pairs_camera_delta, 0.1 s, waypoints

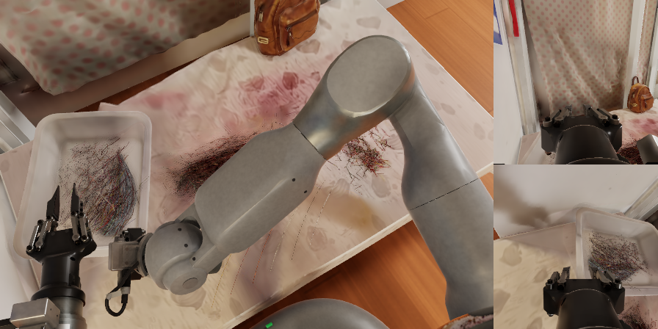R -263 178 833, -57 16 81, -4 -99 16, 41. L -292 42 668, -20 -79 59, 98 -18 9, 24. Camera 934, 0 -44 -90

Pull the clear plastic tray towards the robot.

R: position x=-6 y=+0 z=+5 rotation rx=+0.4 ry=+0.0 rz=+0.8 grip=+1 | L: position x=+0 y=+0 z=+1 rotation rx=-0.7 ry=-0.1 rz=+0.0 grip=+1
